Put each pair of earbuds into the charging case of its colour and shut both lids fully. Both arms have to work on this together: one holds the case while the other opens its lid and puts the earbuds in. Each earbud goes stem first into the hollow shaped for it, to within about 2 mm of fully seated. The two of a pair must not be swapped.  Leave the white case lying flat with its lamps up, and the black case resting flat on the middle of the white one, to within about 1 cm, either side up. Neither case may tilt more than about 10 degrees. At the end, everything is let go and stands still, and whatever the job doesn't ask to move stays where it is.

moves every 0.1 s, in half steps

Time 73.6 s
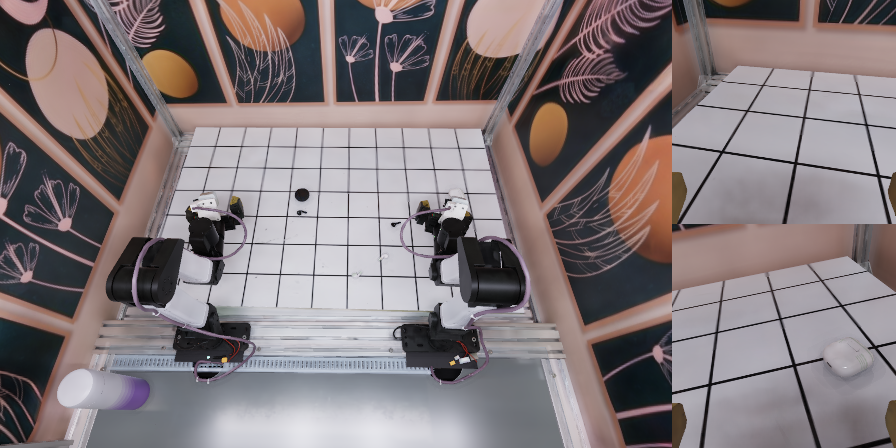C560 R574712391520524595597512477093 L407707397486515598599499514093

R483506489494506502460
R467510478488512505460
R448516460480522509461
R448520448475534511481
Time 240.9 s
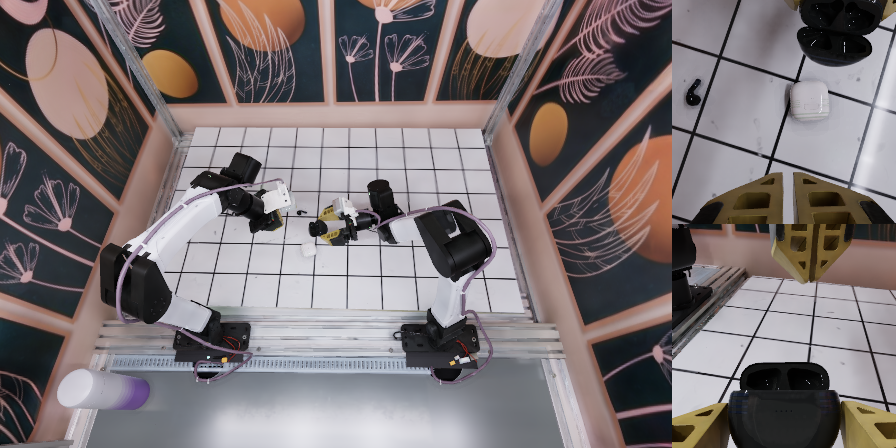C560 R484705370402517490489494599050 L458699371547587511526499403005

R516544493487502487490 L506532534502508492535
R508542492485500489490 L510552552501514488522
R506534494486500491490 L519564559501522482500
R506530496486502493490 L522554547503524480500
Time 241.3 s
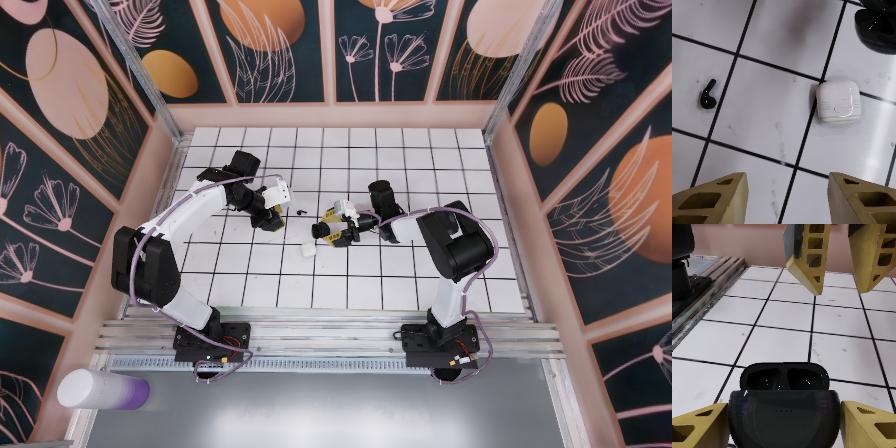C560 R485707369403520490489497599050 L457707379550586509524497403033

R504524498490502494490 L524550549505526476500
R504520498492500496490 L528546551507526474500
R502518498492500498490 L528544551505526476500
R502514500 L529544557507526474500
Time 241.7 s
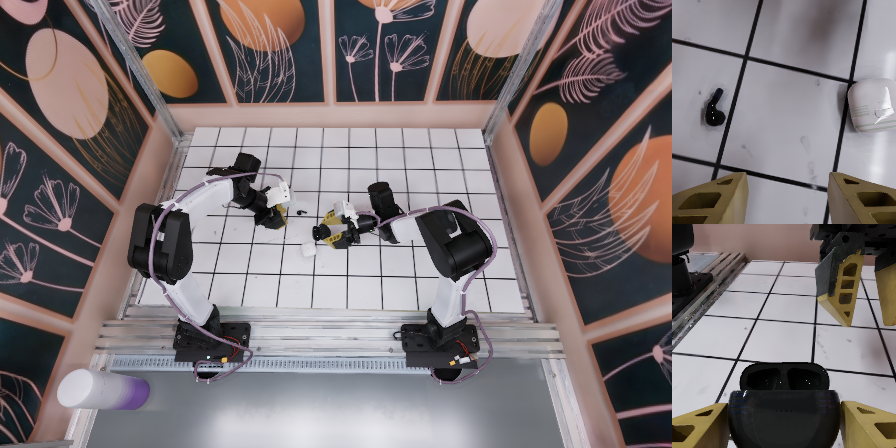C560 R485710369403522490490500599050 L458717386556583504515494401033

R502506500 L531530563511526473500
L529524561513524473500
R500496498 L526514543509520478500
R500496498 L523510531507518480500
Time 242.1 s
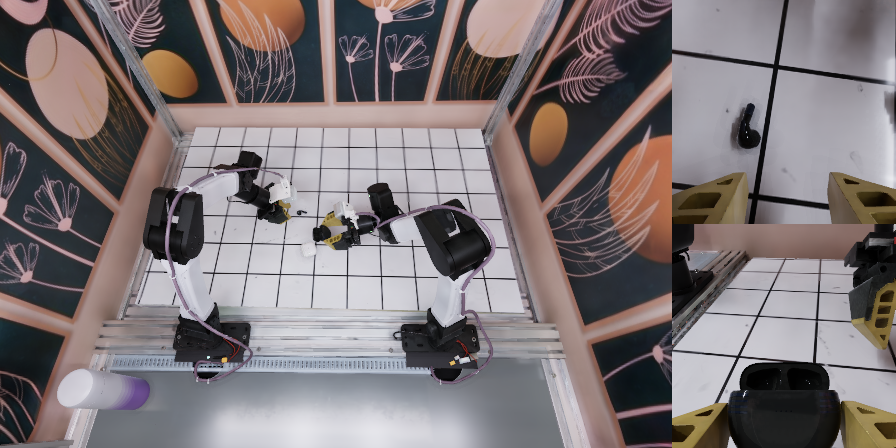C560 R485711368403522490490502599050 L459723394562578501508496400033

R500496498 L523508527505516482500
R498494500 L521510527505516482500
R498494500 L519512523503514484500
R498494500 L517510517501512484500
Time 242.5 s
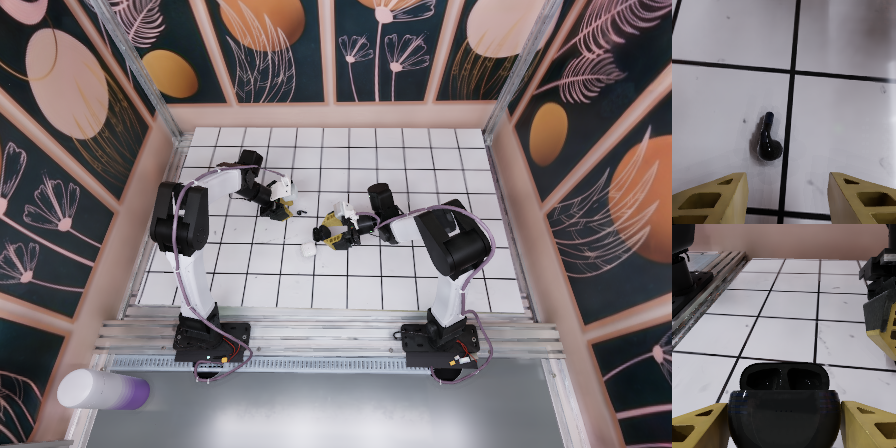C560 R485710368403522490490502599050 L460726398566575500503497400033

L517506515501510486500
L517506513501510486500
L517506513501510486500
L517508513501510486500
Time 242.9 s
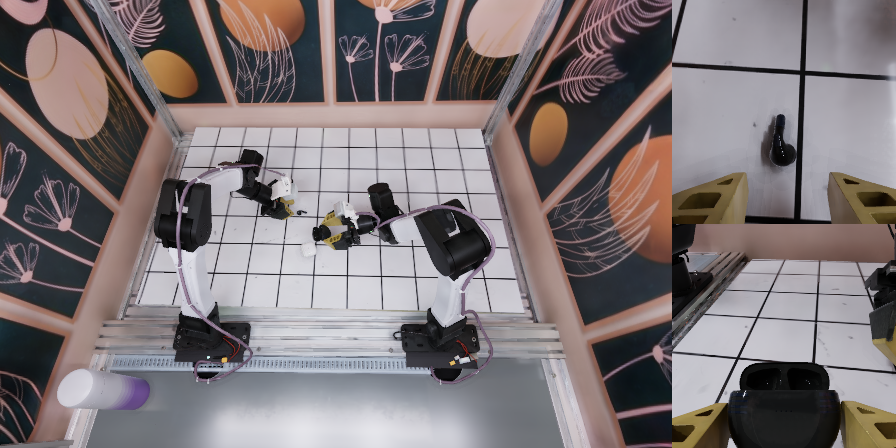C560 R485710369403522490490501599050 L461728400568574499501498400033

L514504509499508488500
L514500505500508490500
L514496501500506490500
L512498499498506490500
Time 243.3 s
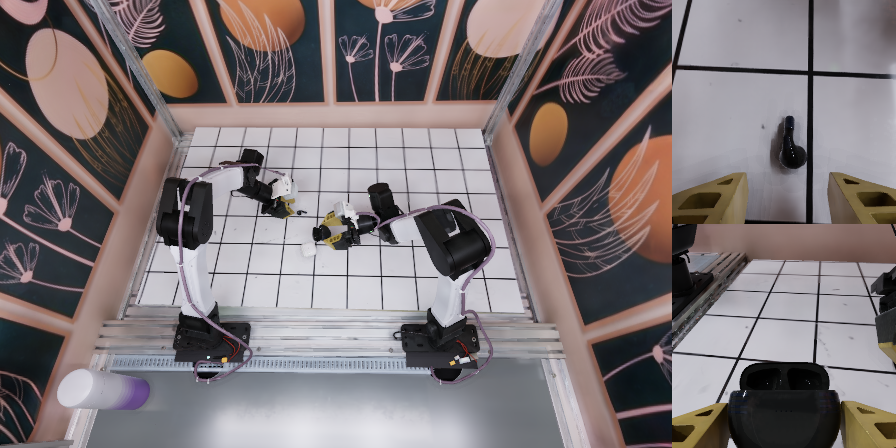C560 R485710368403522490490501599050 L461728401568573499499499400033

L512500497498506490500
L512500497498506492500
L510500498498504492500
L508498498498502496500
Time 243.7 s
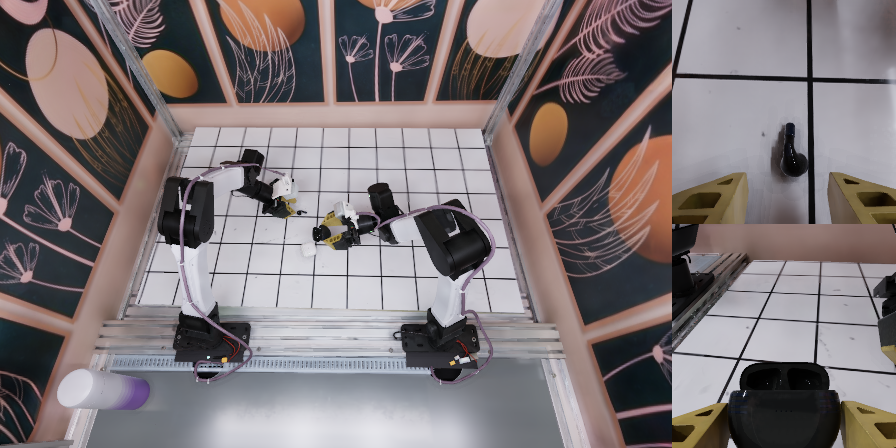C560 R485710368403521489489501599050 L462729401570571498498499400033

L504498498
hold
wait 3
L508512494
L516518491
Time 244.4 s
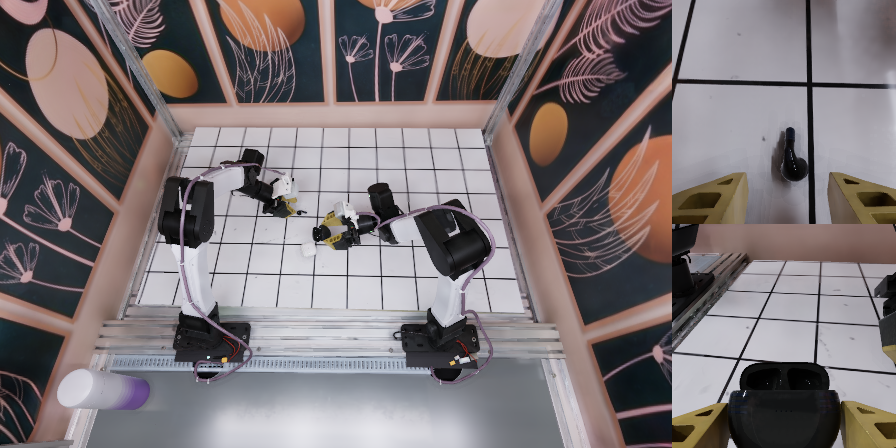C560 R485710368403521489489501599050 L462728402571570498497499400033

L520524489
L519528487
L517528483
L511524483494498502500
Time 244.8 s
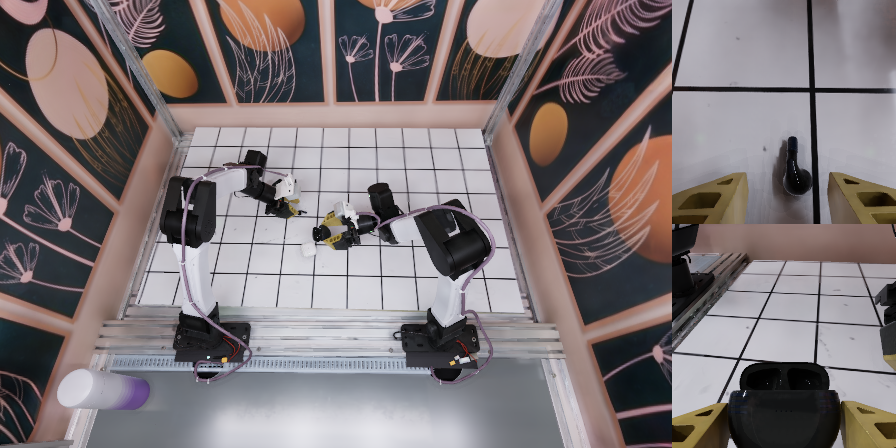C560 R485710368403521489489501599050 L464730402572570498496501400033

L505520486494498502500
L503524488494498502500
L503530486494498502500
L503528486494498502500
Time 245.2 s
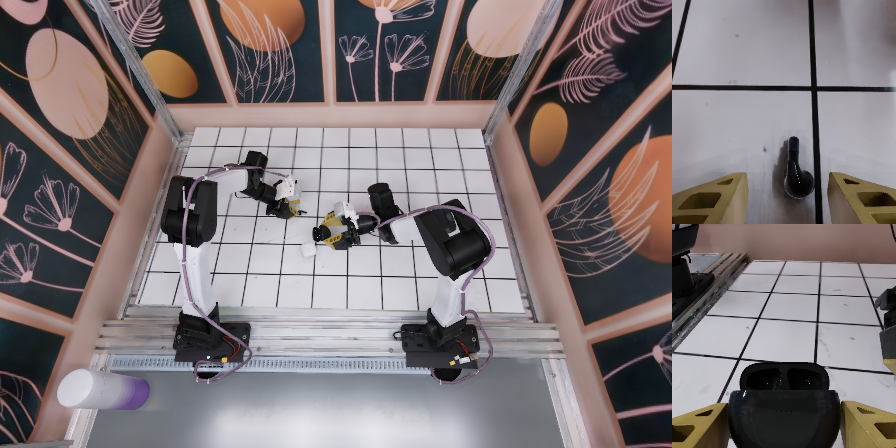C560 R485710368403521489489501599050 L465731402572570498496501400033

L503530486494498502500
L503530486494498502500
L503528486494498502500
L503524484494498502500
